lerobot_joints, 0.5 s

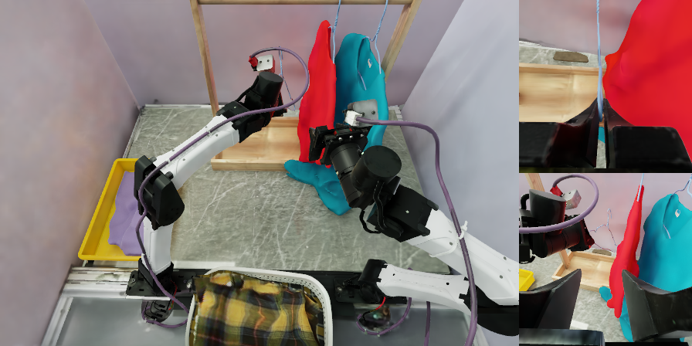R joints 58 52 65 -8 45 -3, 245 -133 425, 97 23 7, 23 -97 0, 60. L joints -42 113 113 -23 -29 -30, 467 -29 304, 92 -19 -34, -8 -95 29, 3. Camera -185 -11 884, 56 4 -83, 3 -100 -2
{"right_j1.pos": 58.1, "right_j2.pos": 52.1, "right_j3.pos": 65.2, "right_j4.pos": -8.2, "right_j5.pos": 44.9, "right_j6.pos": -3.3, "right_grip.pos": 69, "left_j1.pos": -42.1, "left_j2.pos": 113.4, "left_j3.pos": 113.5, "left_j4.pos": -23.3, "left_j5.pos": -28.6, "left_j6.pos": -29.8, "left_grip.pos": 4}

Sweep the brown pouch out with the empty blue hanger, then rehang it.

{"right_j1.pos": 58.1, "right_j2.pos": 52.1, "right_j3.pos": 65.2, "right_j4.pos": -8.2, "right_j5.pos": 44.9, "right_j6.pos": -3.3, "right_grip.pos": 71, "left_j1.pos": -40.8, "left_j2.pos": 121.7, "left_j3.pos": 128.2, "left_j4.pos": -34.3, "left_j5.pos": -29.7, "left_j6.pos": -33.9, "left_grip.pos": 0}
